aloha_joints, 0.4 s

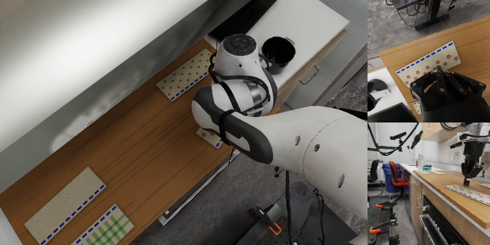R joints -9 9 -12 -124 4 131 -4, 514 -187 79, -2 3 -100, 32 95 2, 0. Camera 325 141 907, 28 -26 -93, -68 -73 0
[-0.149, 0.149, -0.211, -2.165, 0.068, 2.282, -0.076, 0.00]

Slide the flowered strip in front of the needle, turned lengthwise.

[-0.148, 0.114, -0.218, -2.215, 0.030, 2.325, -0.086, 0.00]
